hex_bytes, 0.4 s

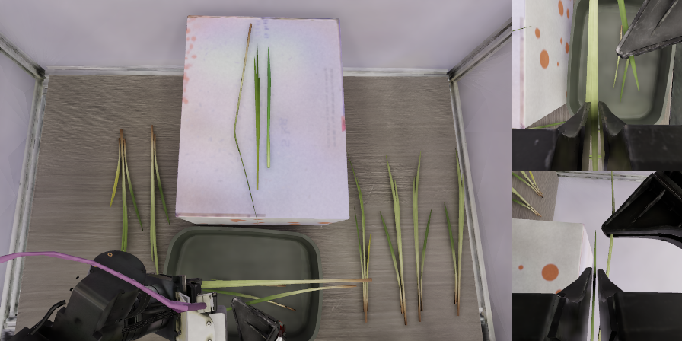R -22 585 -107, -87 8 50, -8 -100 1, 5. L -83 562 -70, 70 70 12, 4 13 -99, 6. Camera 851, 2 98 21, 100 -2 0

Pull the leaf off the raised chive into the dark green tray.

8914BC9ADAC276BC30FC68C055484EA098984E5F80
